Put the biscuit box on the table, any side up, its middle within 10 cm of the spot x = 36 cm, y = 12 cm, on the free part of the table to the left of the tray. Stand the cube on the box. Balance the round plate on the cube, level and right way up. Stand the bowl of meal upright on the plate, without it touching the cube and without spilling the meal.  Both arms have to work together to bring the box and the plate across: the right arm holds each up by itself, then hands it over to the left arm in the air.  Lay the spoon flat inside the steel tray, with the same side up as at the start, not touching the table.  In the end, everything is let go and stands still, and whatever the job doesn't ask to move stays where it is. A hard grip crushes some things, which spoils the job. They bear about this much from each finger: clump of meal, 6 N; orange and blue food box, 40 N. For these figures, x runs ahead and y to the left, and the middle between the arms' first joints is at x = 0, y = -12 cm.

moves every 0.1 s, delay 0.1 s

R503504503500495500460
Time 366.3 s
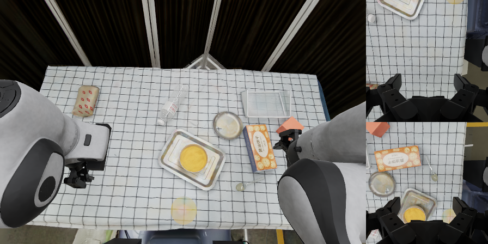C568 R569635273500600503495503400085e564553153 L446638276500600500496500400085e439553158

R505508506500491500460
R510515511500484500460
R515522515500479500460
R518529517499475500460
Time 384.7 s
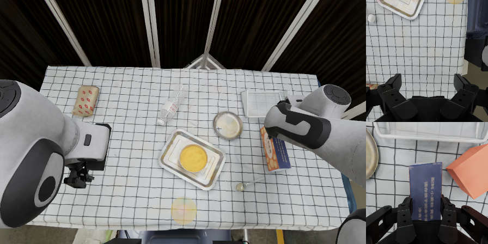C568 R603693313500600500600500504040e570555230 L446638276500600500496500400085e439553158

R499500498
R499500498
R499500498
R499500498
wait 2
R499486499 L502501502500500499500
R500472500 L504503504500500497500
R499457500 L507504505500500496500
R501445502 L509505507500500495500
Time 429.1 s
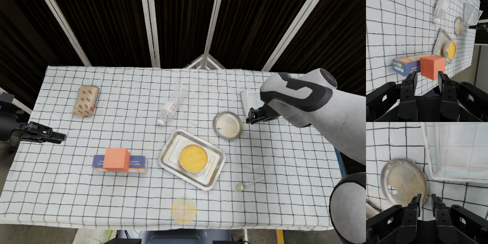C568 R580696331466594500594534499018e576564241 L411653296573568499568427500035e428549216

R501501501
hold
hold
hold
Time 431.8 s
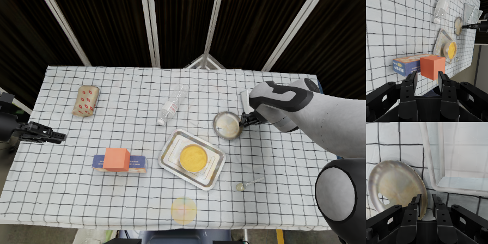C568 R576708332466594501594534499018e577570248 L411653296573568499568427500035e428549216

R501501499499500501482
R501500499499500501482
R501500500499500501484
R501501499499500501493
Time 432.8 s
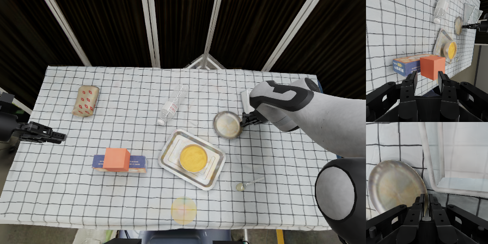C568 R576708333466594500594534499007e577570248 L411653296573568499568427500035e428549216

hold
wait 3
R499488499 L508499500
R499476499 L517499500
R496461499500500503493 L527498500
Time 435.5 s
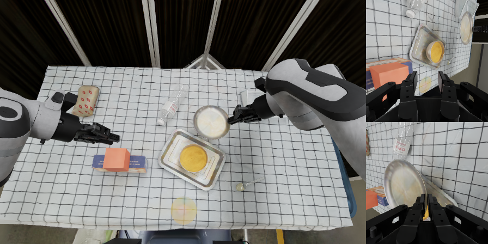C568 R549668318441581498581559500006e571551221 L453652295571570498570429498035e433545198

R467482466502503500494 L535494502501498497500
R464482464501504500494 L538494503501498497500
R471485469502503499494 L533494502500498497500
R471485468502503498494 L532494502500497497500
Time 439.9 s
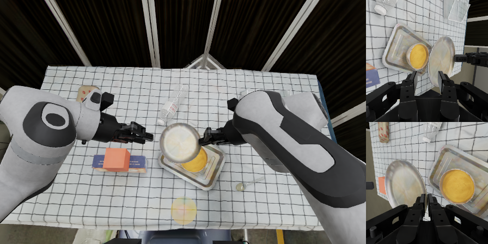C568 R521657296437578501578563499005e561545195 L478649296573568500568427500035e435545193

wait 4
L507506501500501501500
L513511502500501502500
L515513503
L516516505500500503500
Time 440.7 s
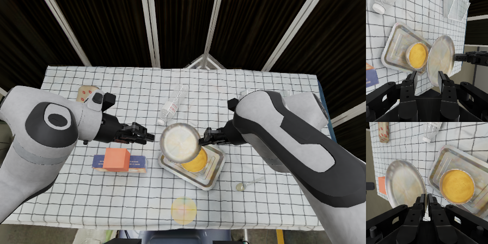C568 R521657296437578501578563499005e561545195 L479650295573568499568427499035e435545193

L515517506500499503500
L513517506500499503500
L511515506
L509514505
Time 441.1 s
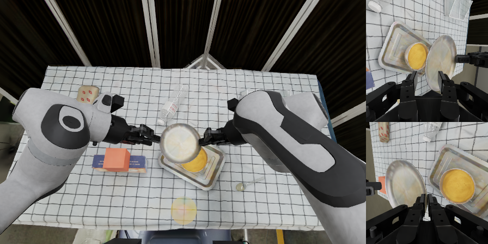C568 R521657296437577500577563499005e561545195 L483653295572569499569428499035e436545195

L508513505
L508513505
L508513505
L507511505
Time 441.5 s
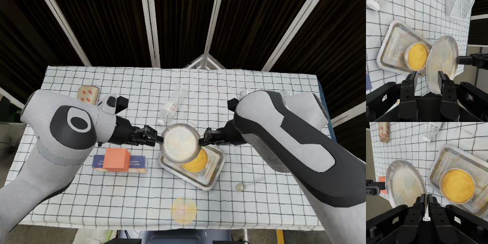C568 R521657296437577500577563499005e561545195 L486655295572570499570428500035e437545197

L505509505
L503508505
L502507505
L501506506
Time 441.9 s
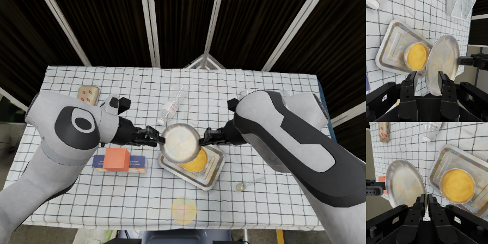C568 R521657296437577500577563499005e561545195 L487656295571570499570429500035e437545198

L501506504
L501504503
L500502503
L499500503
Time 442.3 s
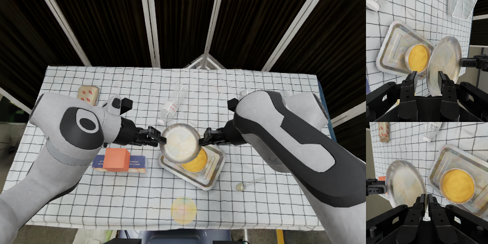C568 R521657296437577500577563499005e561545195 L487658296571571499571429499035e438545199

L498498503
L498497503
L499497502
L500498501
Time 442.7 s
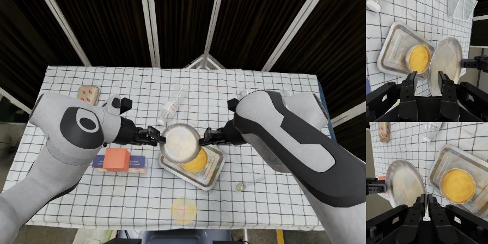C568 R521657296437577500577563499005e561545195 L487658296571571500571429499035e438545199

hold
hold
hold
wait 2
L500500499499500500465
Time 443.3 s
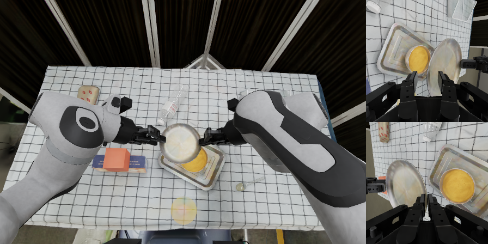C568 R521657296437577500577563499005e561545195 L487657297571571500571429499035e438545199

L500500499500500500465
L500500500500500500466
L500500500500500500480
L500500500500500500495
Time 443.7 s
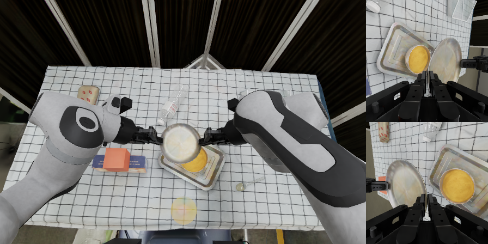C568 R521657296437577500577563499005e561545195 L487657296571570500570429499005e438545199

hold
hold
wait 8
R500500499500500499521
R500500499500500499521
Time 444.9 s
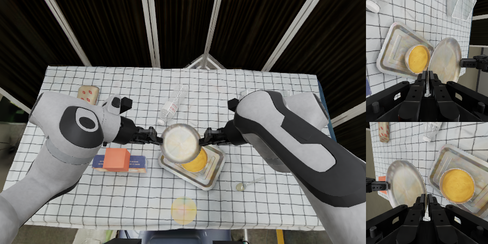C568 R522657296437577500577563499005e561545195 L487657296571570500570429499004e438545199

R500500499500500499521
R500500499500500499508
hold
hold
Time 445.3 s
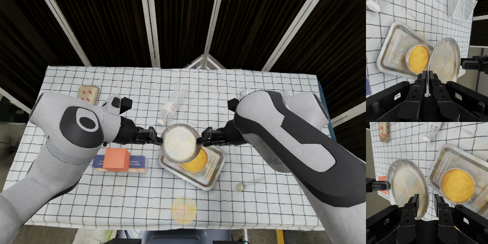C568 R521657296437577500577563499026e561545195 L487658297571571500571429500004e438545200

hold
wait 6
R508491500
R516482500
R524484497497508497500
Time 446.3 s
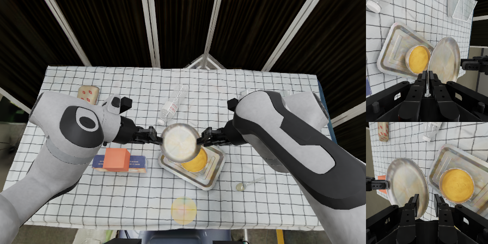C568 R522657296438578500578562500026e561545194 L487658297571571500571429499004e438545200

R528489493495514495500
R528500488493519493500 L488501497
R525511484492521491500 L475503494
R522517484493520491500 L461505491
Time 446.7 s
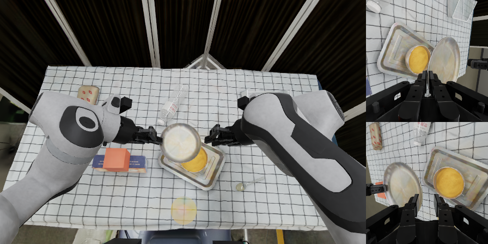C568 R529654295442582504581558487026e561545189 L486657297571571500571429500004e438545200

R518518485494518491500 L450507487
R517517487494516492500 L446507483
R513512491496511494500 L460505483500503499496
R513511492496511494500 L462505482501504499496
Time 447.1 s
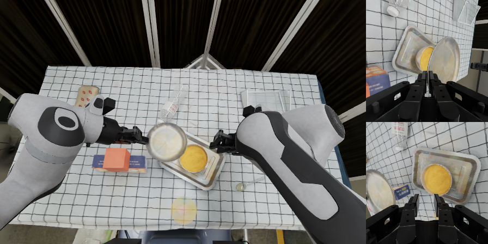C568 R533659291451587508581549469026e559545184 L474659297571571502571429502004e436545199

R514512492496512494500 L462505481501504499496
R516513491495514493500 L457506480500504499496
R513511492496511494500 L466505482500504499496
R513511492496511494500 L463506482500504499496
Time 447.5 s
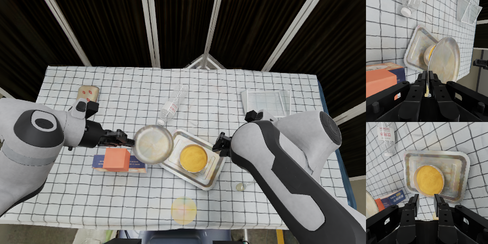C568 R535662290457590510580543458026e558545182 L463660295571570502570429501004e435545199

R514511492496512494500 L461507482500504500496
R515513491496514493500 L455509481500504500496
R513511492497511494500 L465508484500504499496
R513511491496511494500 L462508485500504499496
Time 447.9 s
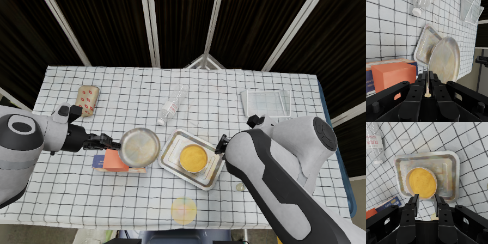C568 R538665288463592511577537447026e557545181 L452661292571570503570429500004e433545199

R514512490496512494500 L460508486499504499496
R516513490495514493500 L455509486499504500496
R519517488494517491500 L454509487499504499496
R521520486493520489500 L456509487499504499496
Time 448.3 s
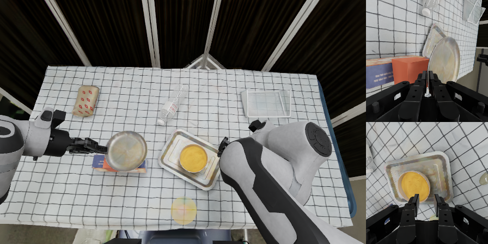C568 R541668286470595511572530437026e555546180 L441663290572570504570428500004e432545200

R522521485492522489500 L470507489499505499496
R522522485492522488500 L482506491499505500496
R523522485492523489500 L492504493499505500496
R523522486492523489500 L497503493499505500496
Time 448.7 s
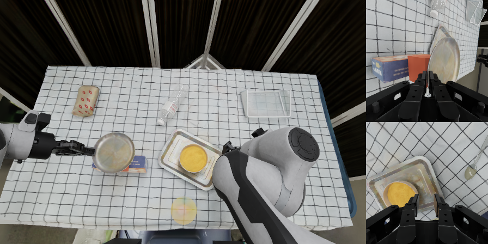C568 R546674282483598508559517421026e552546181 L432664289572569504569428500004e431546203

R526526482492523489500 L498502492499505500496
R528530479492522489500 L498502492499505500496
R529532476494517492500 L498502494499504499496
R526531475496511495500 L497501496
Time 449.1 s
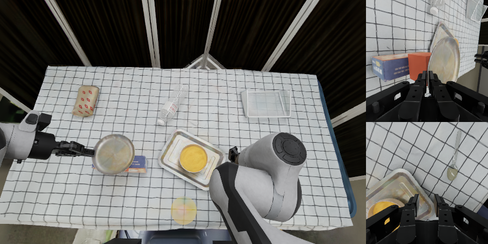C568 R553680277497600504541505409026e549547182 L432664288572569502569428499004e431546204

R522528478497506498500 L497501498
R518524481497504500500 L497501499
R513521485497503501500
R508516491497502502500
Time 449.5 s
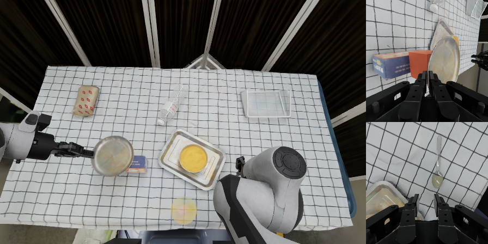C568 R560686270502600502535502406026e548547183 L431665287572569500569428498004e431546205

R506515493497501502500e503498517
R505514494498501502500e503498517
R505514493498501503500
R504514493498500503500
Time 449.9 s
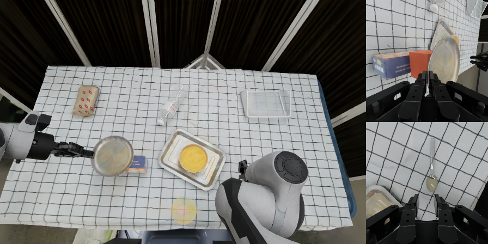C568 R562688268503600502534501406026e547547183 L431665287573569500569427498004e431546205

R503514492498500504500
R503514492498500504500
R502514493498500504500
R501512495498500504500
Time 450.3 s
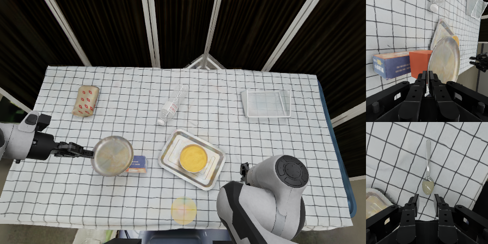C568 R564690266504600501534500406026e547547184 L431665287573569500569427498004e431546205

R499510497498500505500
R498509499498500505500
R497508500499500505500
R497508500499500505500
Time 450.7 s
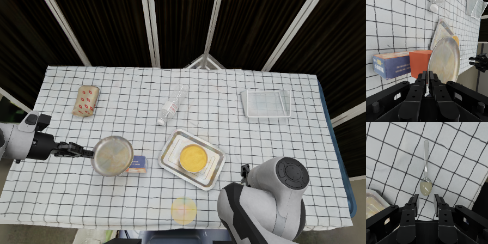C568 R564691265504600501534500406026e548546185 L431665287573569500569427498004e431546205

R498508500498500504500
R498506500498500503500
R498503501
R497500504
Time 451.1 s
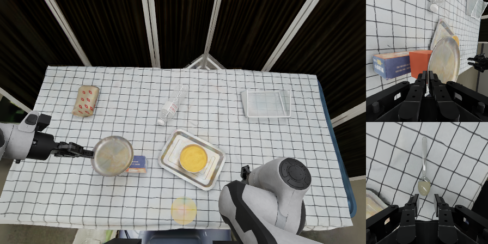C568 R565693264501600500534499406026e549546188 L431665287573569500569427498004e431546205

R497497505
R498497504
R499497501
hold
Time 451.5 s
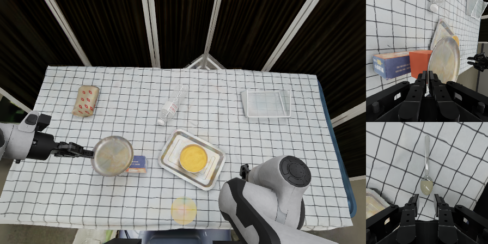C568 R564693265499600500534500406026e550546189 L431665287573569500569427498004e431546205

R500499498
R500499498
R500499498
R500499498
R500499498
R500499498
R500499498
R501499498
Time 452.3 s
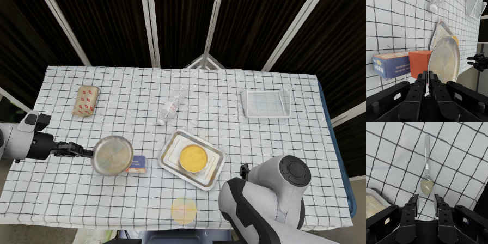C568 R564693265499600500534500406026e550546189 L431665287573569500569427498004e431546205

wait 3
L501504499
L501507499500500499496
L501510499501500498496
L500511500502500497496
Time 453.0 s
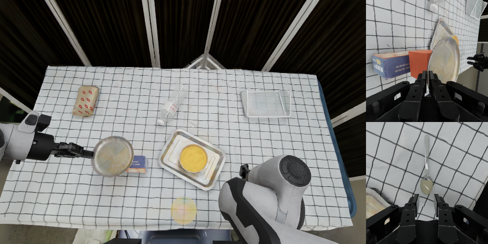C568 R564693265499600499534500406026e550546189 L432665287573569500569427498004e431546205

L500513502502500497496
L500515504
L499514505
L499513506
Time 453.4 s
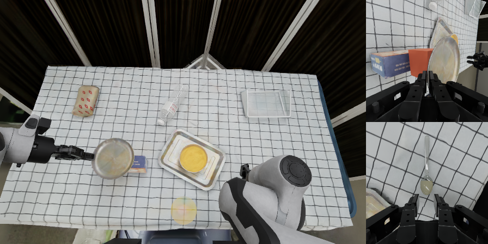C568 R564693265500600500534500406026e550546188 L432666285574567501567426497004e430546205

L498511507
L498510507
L498509507
L498509507
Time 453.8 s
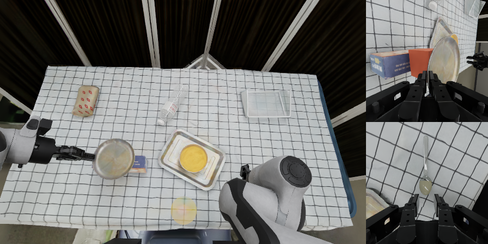C568 R564693265500600499534500406026e549546188 L432667285575567501567425497004e430546206

L497507506
L496504506
L497501505
L498498503
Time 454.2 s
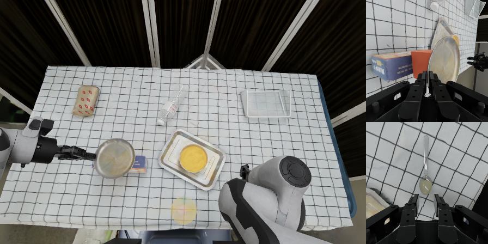C568 R564693265500600499534500406026e549546188 L432670286575566501566425497004e430547210

L500497501
L502497499
L502498498
L503498498
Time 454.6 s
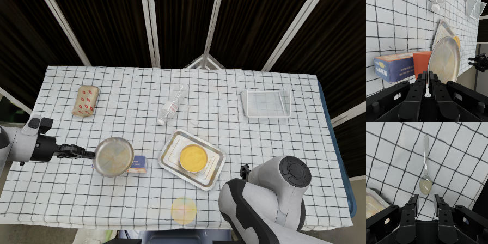C568 R564693265500600499534500406026e549546188 L431670287575567501567426497004e430547211

L503498498
L503498498
L503498498
L502498498
L502498498
L502498498
L502498498
L501498498500499500520
L501498498500499500520
L501498499500499500520
L500499499500499500509
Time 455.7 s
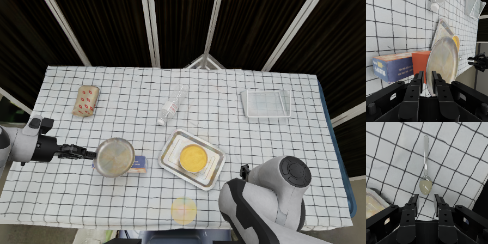C568 R564693265500600500534500406026e549546188 L432669287575566501566425496019e430547210

hold
L498501500
L498502500
L498502501
